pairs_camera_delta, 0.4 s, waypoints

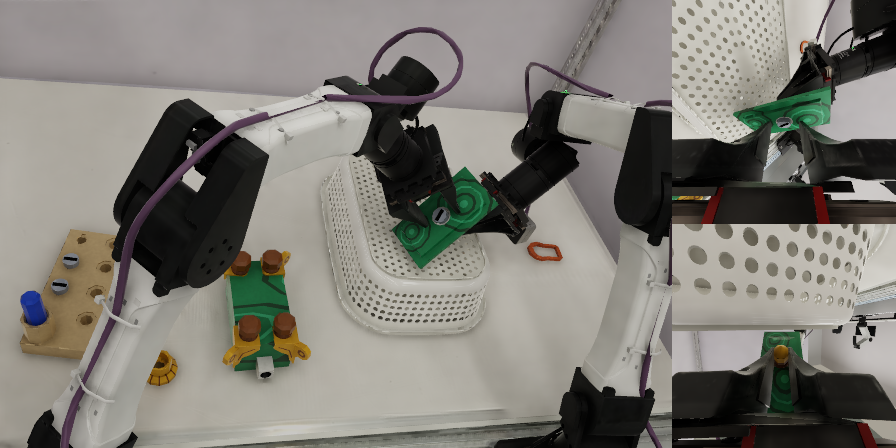R 175 2 892, -76 63 17, 45 70 -56, 22. L 142 -22 846, 51 33 79, 84 -39 -38, 46. Camera 731, 19 -68 -71

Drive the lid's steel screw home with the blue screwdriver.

R: position x=+1 y=-1 z=+2 rotation rx=+0.2 ry=+0.2 rz=+0.3 grip=-22 | L: position x=-27 y=-6 z=-27 rotation rx=-1.0 ry=-0.9 rz=+1.3 grip=+1
